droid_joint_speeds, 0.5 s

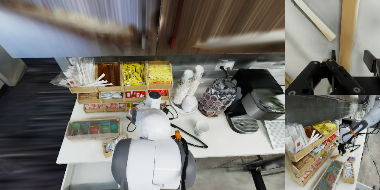R joints -8 30 2 -113 1 142 -70, 604 -57 19, -2 4 -100, -88 47 3, 52. Camera 160 -2 943, 61 0 -79, 1 -100 1

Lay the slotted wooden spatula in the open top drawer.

[0.00, 0.00, 0.00, 0.00, 0.00, 0.01, 0.00, 0.86]
